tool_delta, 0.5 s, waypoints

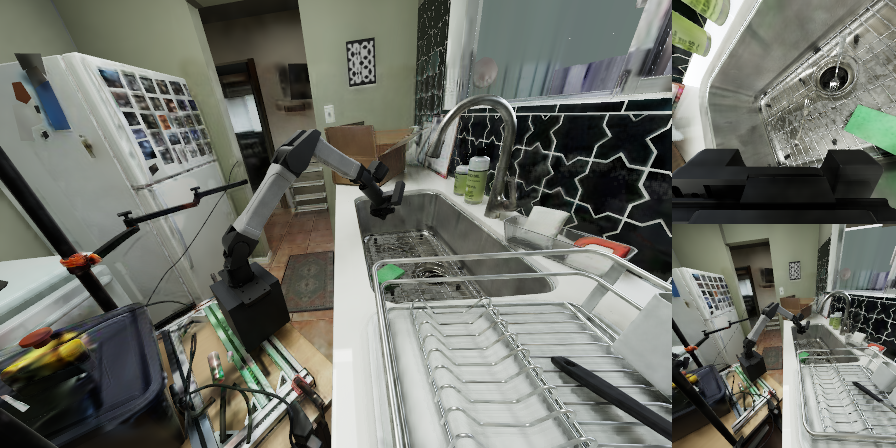R 153 391 848, 56 78 28, -38 55 -74, 38. Camera 627, -5 44 90, 99 12 0

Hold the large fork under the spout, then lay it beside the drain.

R481545617490501525503
